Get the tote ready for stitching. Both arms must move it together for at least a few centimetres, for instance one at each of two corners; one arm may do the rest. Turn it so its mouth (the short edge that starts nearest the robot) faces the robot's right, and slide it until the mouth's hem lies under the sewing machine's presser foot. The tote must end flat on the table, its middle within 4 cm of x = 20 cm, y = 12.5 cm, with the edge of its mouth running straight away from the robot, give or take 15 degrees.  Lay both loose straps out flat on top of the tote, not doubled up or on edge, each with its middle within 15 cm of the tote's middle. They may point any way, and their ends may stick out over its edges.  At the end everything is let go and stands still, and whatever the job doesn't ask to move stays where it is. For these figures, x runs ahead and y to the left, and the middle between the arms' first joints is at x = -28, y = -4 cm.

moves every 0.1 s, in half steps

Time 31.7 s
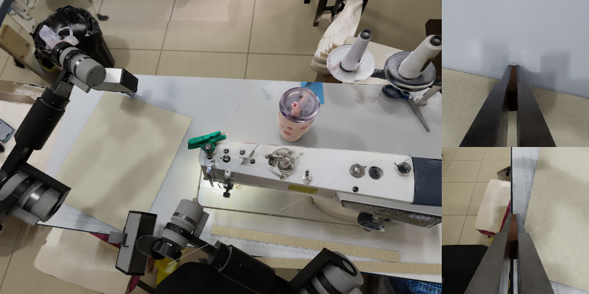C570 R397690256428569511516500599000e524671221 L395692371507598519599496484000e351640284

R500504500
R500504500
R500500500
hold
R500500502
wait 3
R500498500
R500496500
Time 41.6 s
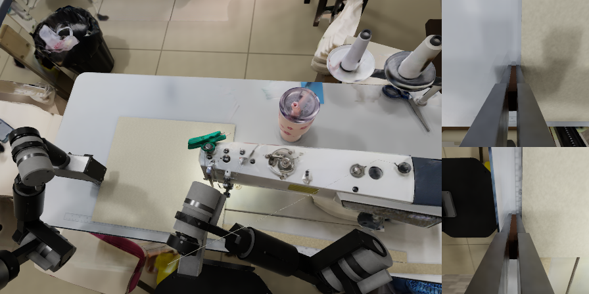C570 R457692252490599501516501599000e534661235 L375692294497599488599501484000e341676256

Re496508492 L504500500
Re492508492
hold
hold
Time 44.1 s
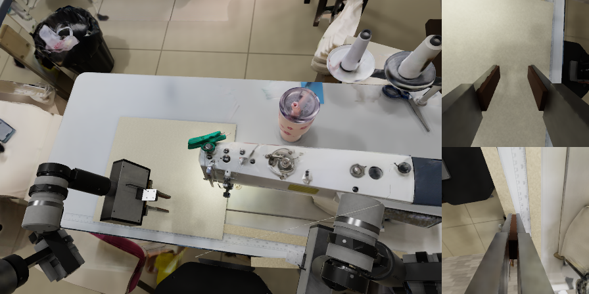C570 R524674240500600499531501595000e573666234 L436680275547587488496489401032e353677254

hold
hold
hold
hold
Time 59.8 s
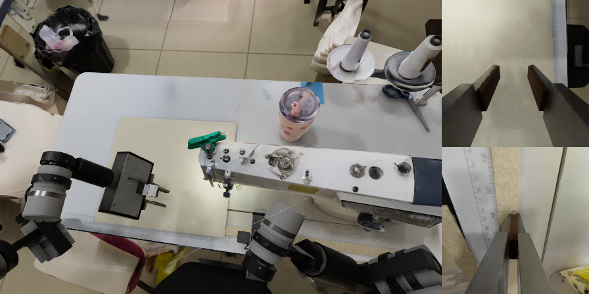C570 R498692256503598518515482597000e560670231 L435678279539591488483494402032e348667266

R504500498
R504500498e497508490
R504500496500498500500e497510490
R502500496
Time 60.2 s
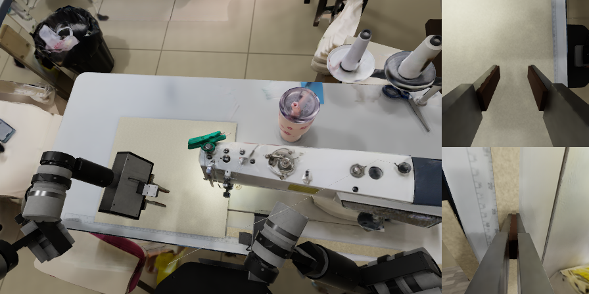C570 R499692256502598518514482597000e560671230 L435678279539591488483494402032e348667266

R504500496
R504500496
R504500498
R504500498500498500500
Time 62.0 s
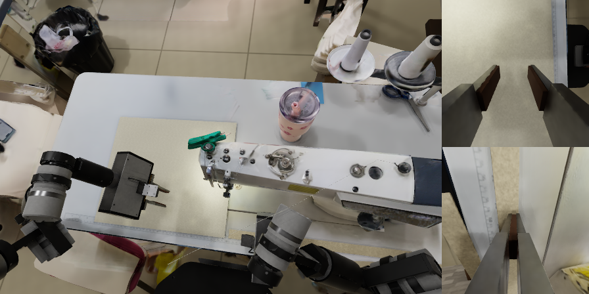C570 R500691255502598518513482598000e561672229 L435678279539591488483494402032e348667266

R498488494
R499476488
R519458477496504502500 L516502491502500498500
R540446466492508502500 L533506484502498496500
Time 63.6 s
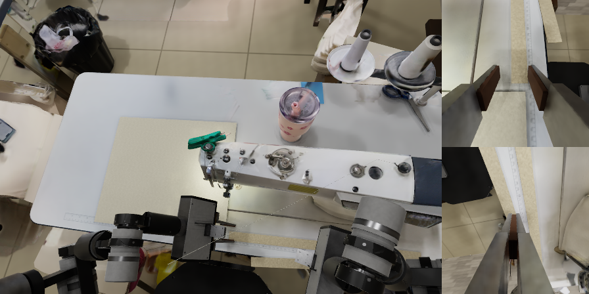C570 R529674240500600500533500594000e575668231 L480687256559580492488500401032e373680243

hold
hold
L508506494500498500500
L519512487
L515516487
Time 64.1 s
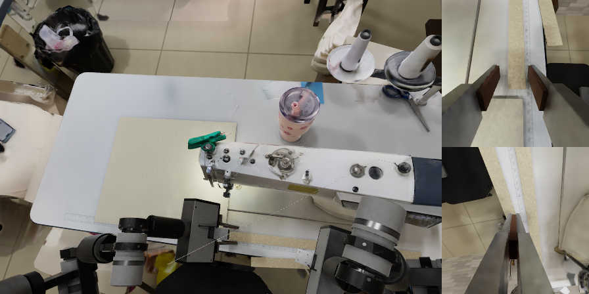C570 R529674240500600500533500594000e575668231 L482688254559580493488500401032e374680241

L508516492500498500500
L504512496e507508478
L500506498e509506480
hold
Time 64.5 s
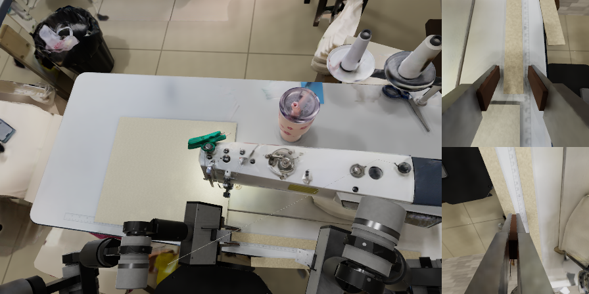C570 R529674240500600500533500594000e575668231 L483690253559580494489500401032e375682238

hold
hold
hold
hold
L500502500
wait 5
L500502500
hold
hold
hold
hold
L500502500500500500467
L500502500500500500467
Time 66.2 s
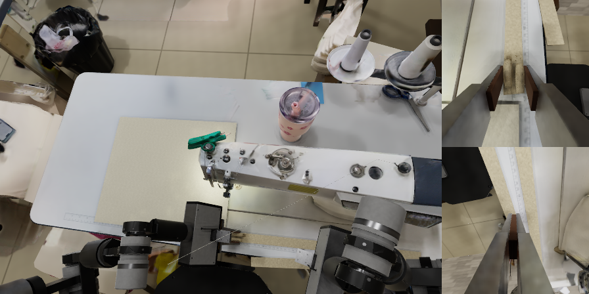C570 R529674240500600500533500594000e575668231 L483690253559580493489500401022e375682238

L500500500500500500478
L498498498500500500478
L500500500500500500478
hold
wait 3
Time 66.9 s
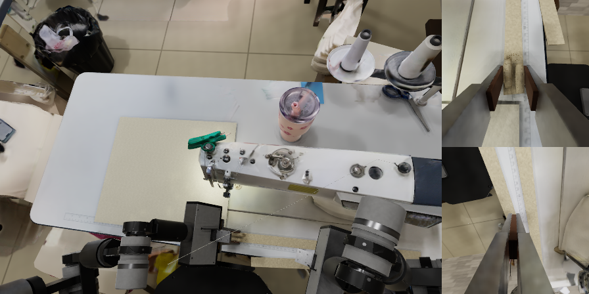C570 R529674240500600500533500594000e575668231 L483690253559580494489500401022e375682238

L500492500
L500484500
L500472500
L500464500500498500480
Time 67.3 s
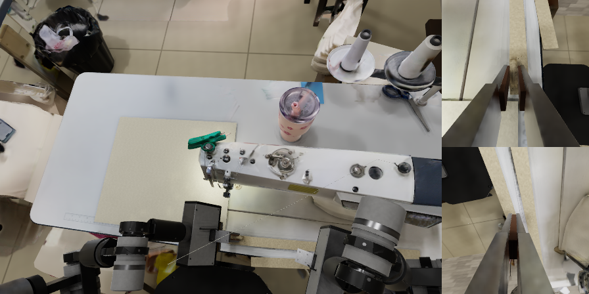C570 R529674240500600500533500594000e575668231 L482686253559581494489500401008e377680239

L502472500500498500492
L502484500500500500492
L500492500500500500492
hold
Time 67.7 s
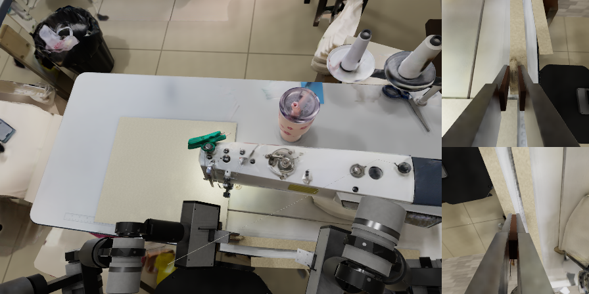C570 R529674240500600500533500594000e575668231 L483683253559581494490500401008e379679240

hold
hold
hold
hold
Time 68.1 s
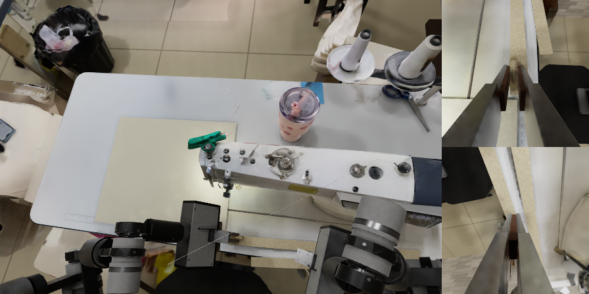C570 R529674240500600500533500594000e575668231 L483683253559581494490500401008e379679240

hold
hold
hold
R502502498500498500500 L485498511500502500492
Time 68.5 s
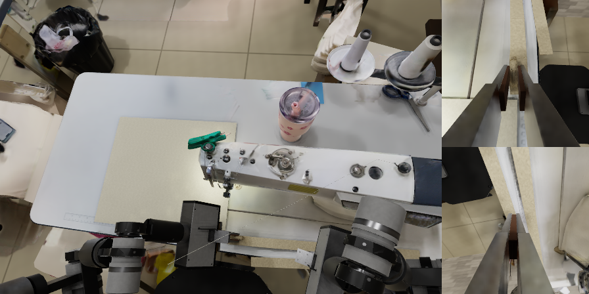C570 R529674240500600500533500594000e575668231 L482683254559581494489500401008e377679240

R502504498502496500500 L469498522500504500492
R504510498504492500500 L436496547500508498492
R506516498504488498500e544490500 L407492565500512498492
R508518496506486498500e550486501 L394492573500514498492
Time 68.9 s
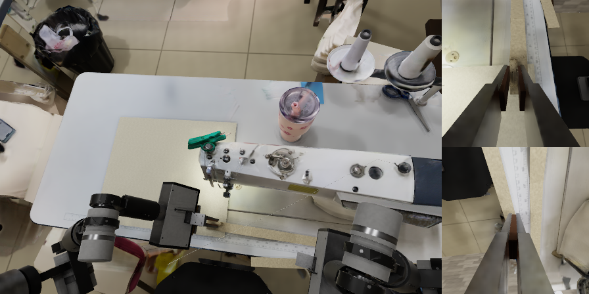C570 R529677240500600503525497597000e581667231 L466682264559580489482500402008e366679247

R512516499506486498500 L392492577500514498492
R510516499506488498500 L392496581502512500492e403480553
R508518496506488498500 L394496581502512500492e405476549
R508518496506486498500 L392500585500510500492
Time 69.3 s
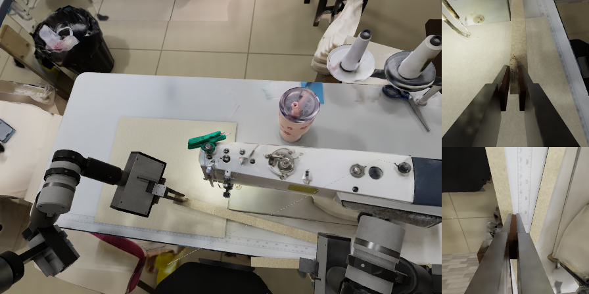C570 R531680239501600508515492599000e587667229 L442681281558579483471500404008e346675257

R510518497506486498500 L394502585500510500492
R508518496506488498500 L396502583500510500492
R506518498506488498500 L396500583500510500492
R506518498504490498500 L394500583502510502492
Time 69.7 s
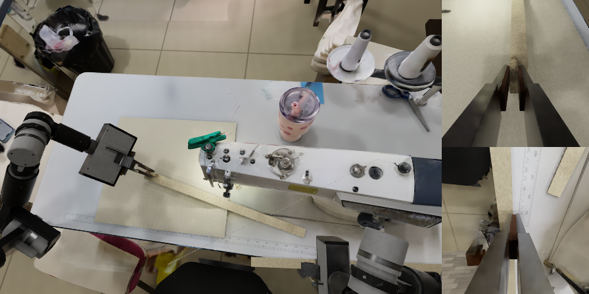C570 R533684239501599512505488599000e591669225 L419681300557579478463500407008e330667264

R504520496504494500500e484536463 L394500585502510502492
R502518496e490528469 L396500583500512500492
R500516496 L394500583500510500492
R500510496 L394500583500510500492e470450531
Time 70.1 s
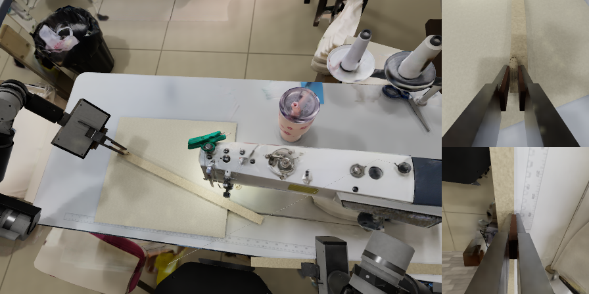C570 R533688239501599512503488599000e589674219 L395681318554580473455500411008e319656271

R500506496 L394500583500510500492e480444535
R500504498 L408502575500510500492
L417508566500508500492
L446512541
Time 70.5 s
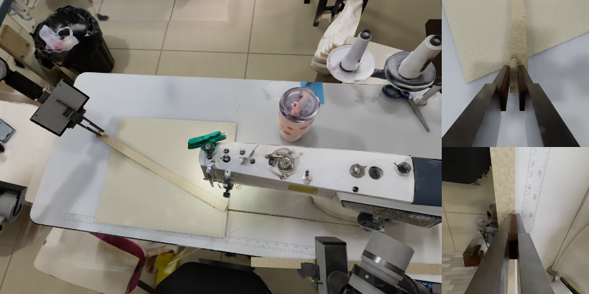C570 R533689239501599512503488599000e589674218 L376683333552579469449500414008e315645278

L473518521
L486514509
L492508504
L496506502
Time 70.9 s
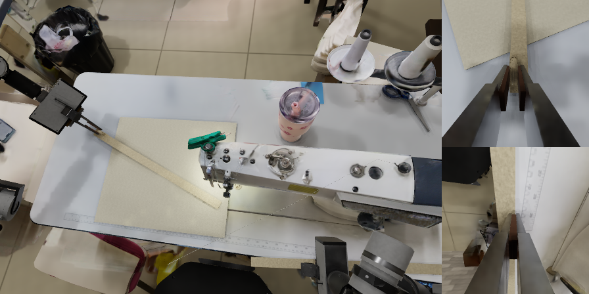C570 R533689239501599512503488599000e589674218 L373686335552579469449500414008e315644278

hold
hold
hold
R500500500500500500500 L500500500500500500525
L500500500500500500525
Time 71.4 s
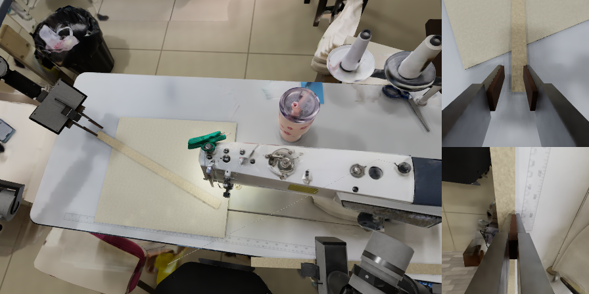C570 R533689239501599512503488599000e589674218 L373686335552579469449500414027e315644278

L500500500500500500511
hold
hold
hold
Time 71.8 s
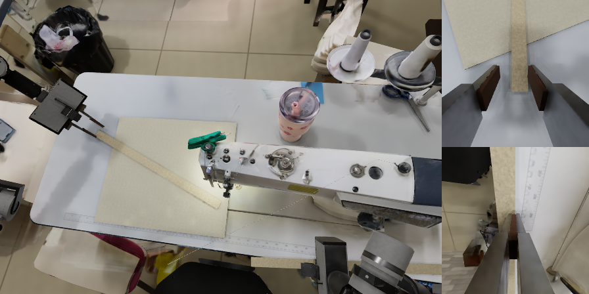C570 R533689239501599512503488599000e589674218 L373686335552579469449500414032e315644278

L504482496
L508462492
L546468460502492506500
L582480428501486510500
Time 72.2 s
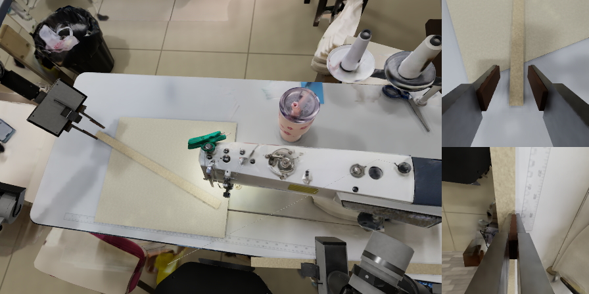C570 R533689239501599512503488599000e589674218 L380679329551581472453499412032e316648276

L593494411499486510500
L599498407501484510500
Re510492506 L601500405501484510500
Re512490509 L601500405499484510500e572554472
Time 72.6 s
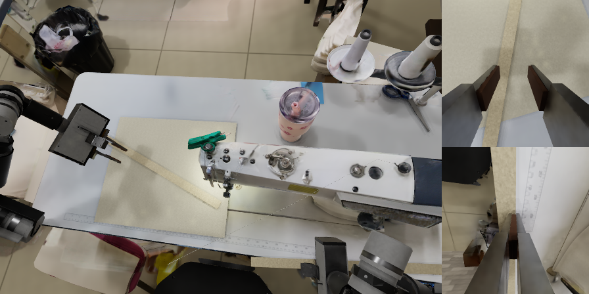C570 R533689239501599512503488599000e590674219 L399678311547585478463497407032e322659270

R502502500 L603498407501484510500e583548474
R500504500 L605496407501486510500
R502506500 L595498413501486510500
R504510498 L588498418502486508500
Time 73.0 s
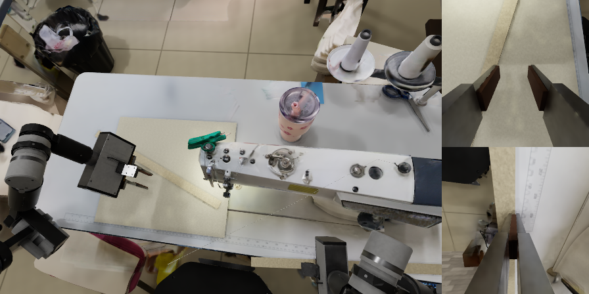C570 R533689239501599512503488599000e591674218 L421678291542590485476495403032e340668265

R502508498 L571498436500490506500
R500506498 L557496449500494504500
R500506500 L536498466500496502500
R500506500 L521500481500496502500
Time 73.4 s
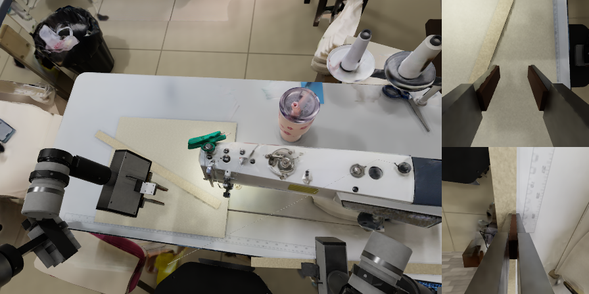C570 R534691239501599512503488599000e591675217 L434678279539591488483494402032e352670263

L510500491
hold
hold
hold
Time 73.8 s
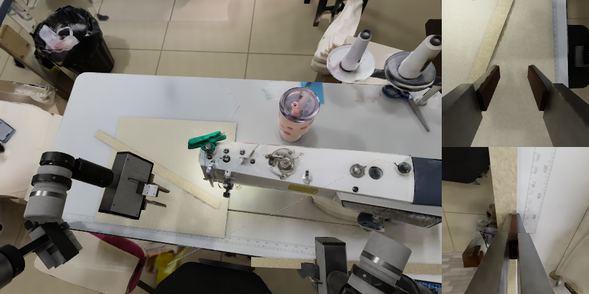C570 R534691239501599512503488599000e592675217 L435678279539591488483494402032e353670262

hold
hold
hold
R500502500
hold
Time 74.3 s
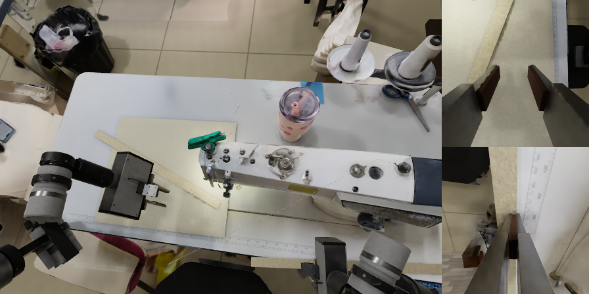C570 R534691239501599512503488599000e592674217 L435678279539591488484494402032e353670262

hold
hold
hold
hold
R500502500
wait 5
R500502500
hold
hold
hold
hold
R492500508
R483500515500502500500
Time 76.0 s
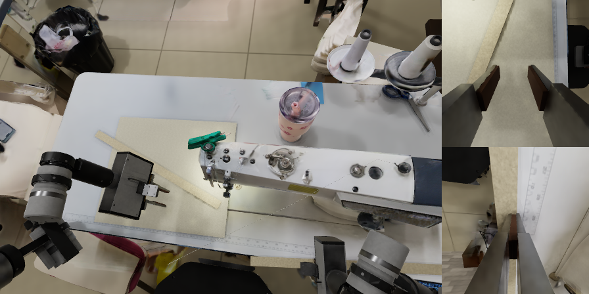C570 R533692240501599512503488599000e592674217 L435678279539591488484494402032e353670262

R479502517
R481500515500502500500
R467508528500506500500e473498519
R477502517
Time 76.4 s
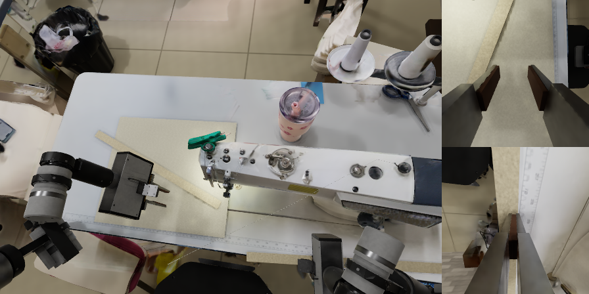C570 R531691242501599512505488599000e590674219 L435678279539591488484494402032e353670262

R460510530e469498518
R481502513
R473508521500504500500e481498511
R483502511
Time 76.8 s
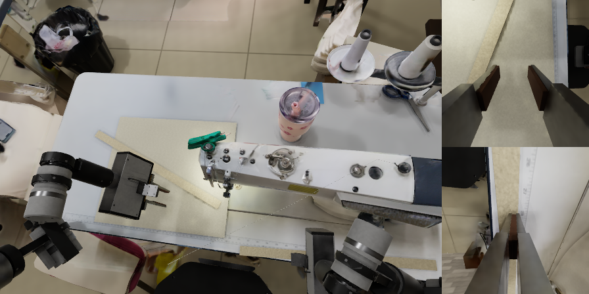C570 R527691244502599512506488599000e587674221 L435678279539591488484494402032e353670262

R471510523e479498511
R471506517502502502500e481498511
R475506515e484498509
R488502509
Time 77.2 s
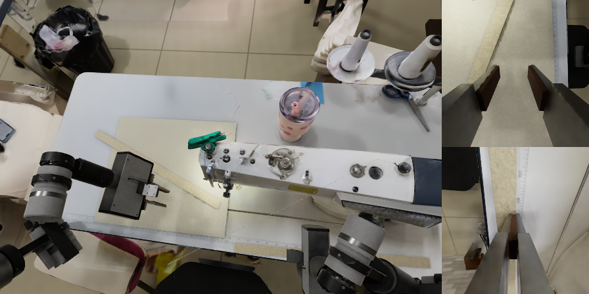C570 R525691246501599512508488599000e584673222 L435678279539591488484494402032e353670262

R475512519e484498509
R490504507500502500500
R479512515e488500507
R482508509
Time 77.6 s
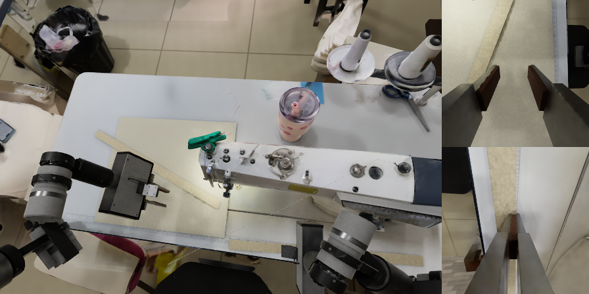C570 R523692248501599513509487599000e583673223 L435678279539591488484494402032e353670262

R482508509
R492502506
R481514511
R489508511500504500500
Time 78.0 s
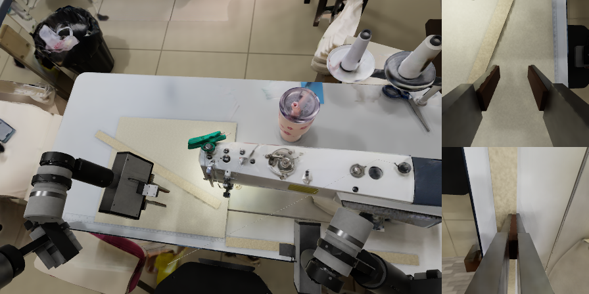C570 R522692249501599513509487599000e582673224 L435678279539591488484494402032e353670262

R486510507
R494502504
R486514507
R494504502
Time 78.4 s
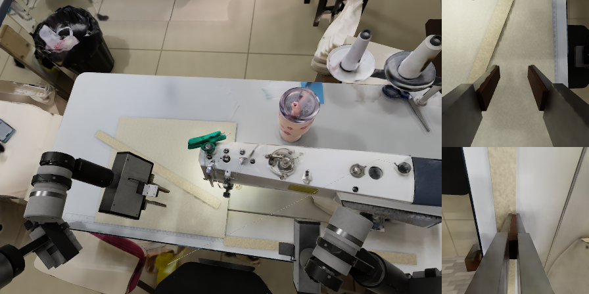C570 R522691249502599512509487599000e581672225 L435678279539591488484494402032e353670262

R486514507
R490510505
R490512505
R494504502
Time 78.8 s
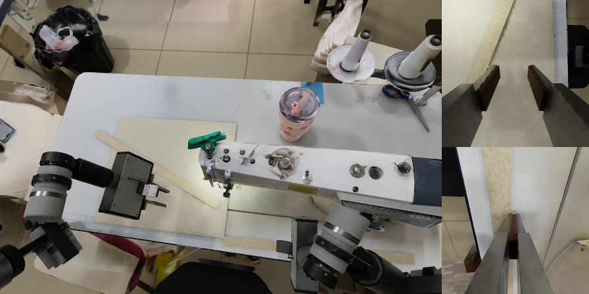C570 R520691250502599513510487599000e580672225 L435678279539591488484494402032e353670262

R492516500
R494512502
R494510504
R494514498
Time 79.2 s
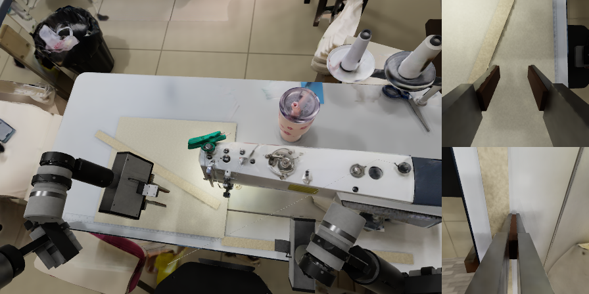C570 R520692251502599513510487599000e579672225 L435678279539591488484494402032e353670262

R496516496e502504496
R500500500
R500500500
R504492500
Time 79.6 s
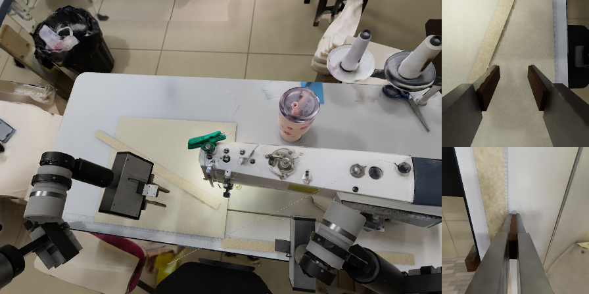C570 R520691251502599512510488599000e579672226 L435678279539591488484494402032e353670262

hold
hold
hold
hold
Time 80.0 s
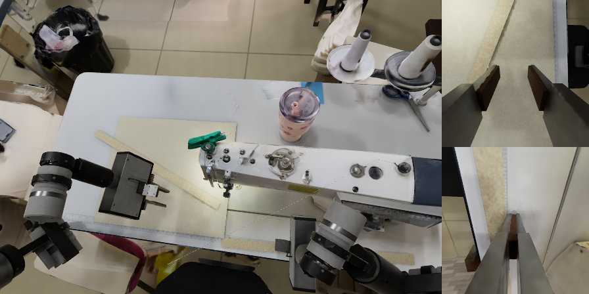C570 R520691251502599512510488599000e579672226 L435678279539591488484494402032e353670262

hold
hold
hold
hold
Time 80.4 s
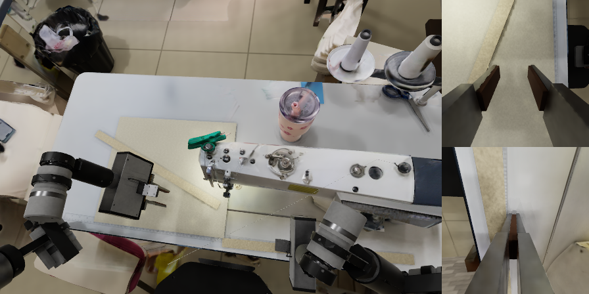C570 R520691251502599512510488599000e579672226 L435678279539591488484494402032e353670262

hold
hold
hold
hold
R498492496
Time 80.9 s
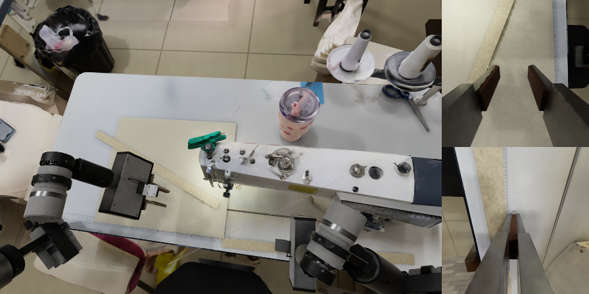C570 R520690251502599512510488599000e579672226 L435678279539591488484494402032e353670262

R498484492
R501472486 L512502491
R503460480 L527506479502498496500
R511458477496510502500 L556514459502496492500
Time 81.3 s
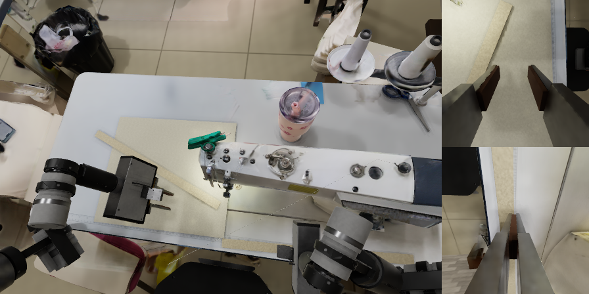C570 R521685248502599512510488599000e576671228 L438678277540591489484495401032e355671261

R519460475492520504500 L579520440502496492500
R521466477490522505500 L588522432502494492500
R523472479490522503500e504490508 L592524429503494490500
R521478483492516502500e513486513 L587522434501496488500
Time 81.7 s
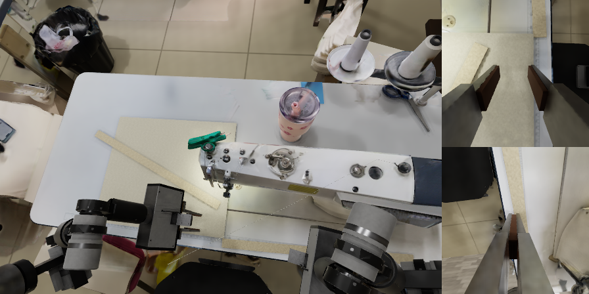C570 R526676242501600504527496596000e573669230 L459683261549587494489499401032e366677250

R519482489494512502500 L581518442501498486500
R512488493496510502500 L566514455501498488500
R506494494498506502500 L552512465499498490500e527520451
R502498498e523486511 L533508478500498494500e520516459
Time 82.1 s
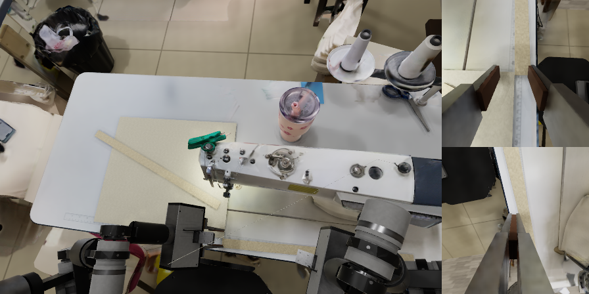C570 R528674240499600501533499594000e574669230 L473686252556583495491500400032e372682240

Re529480514 L519506485
L508504492
hold
hold
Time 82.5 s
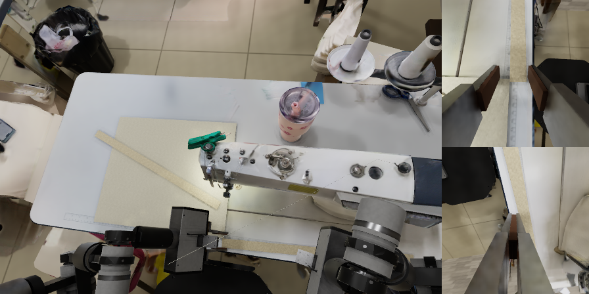C570 R529674240500600501533499594000e577667232 L475687251556583495491500400032e373682238

hold
hold
hold
hold
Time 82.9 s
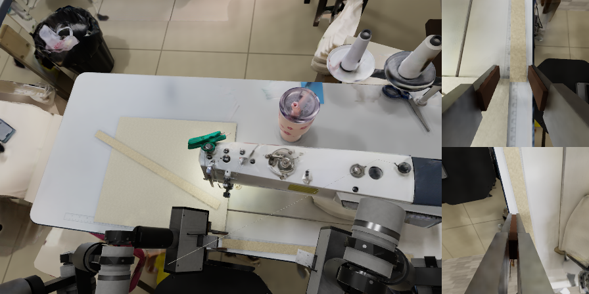C570 R529674240500600501533499594000e577667232 L475687251556583495491500400032e373682238

L510504495500502498500
L521510489
L514516491
L510516493
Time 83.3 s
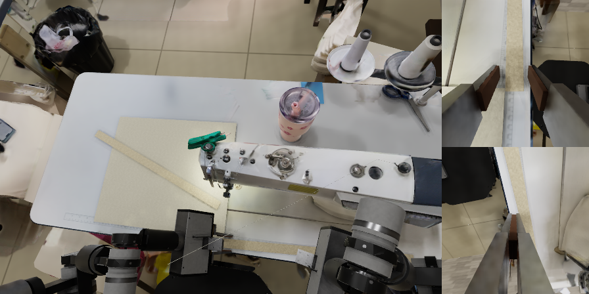C570 R529674240500600501533499594000e577667232 L478689249557582495491500400032e374683236

L504510496e509506478
L500506500e511506479
hold
hold
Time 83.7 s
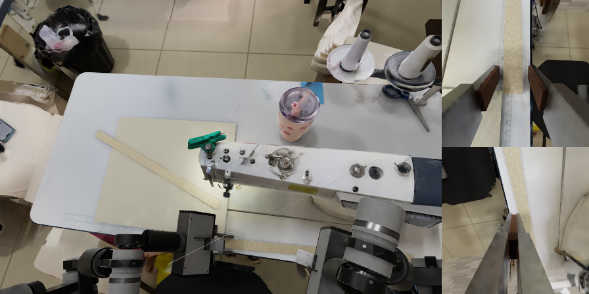C570 R529674240500600501533499594000e577667232 L478691249557582495490500400032e374684234

hold
hold
hold
L500502500
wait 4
L500500500500500500467
L500500500500500500467
L500500500500500500478
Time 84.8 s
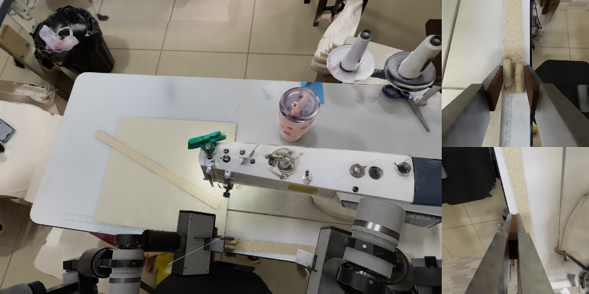C570 R529674240500600501533499594000e577667232 L478691249557582495490500400022e375684233

L500500500500500500478
L500500500500500500478
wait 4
L504500498
L508498498
L510488497
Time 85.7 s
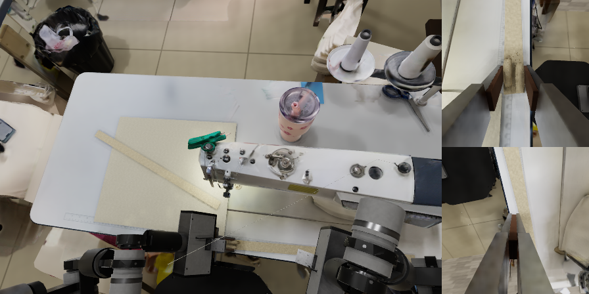C570 R529674240500600501533499594000e577667232 L479691249557582495490500400022e375684233

L512480497
L508474498
L502468498500500500488
L502476500500500500492
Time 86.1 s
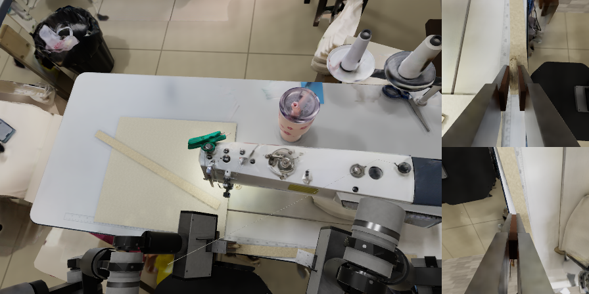C570 R529674240500600501533499594000e577667232 L480685248557582495490501400008e379681235

L502486500500500500492
L500492500498500500492
hold
hold
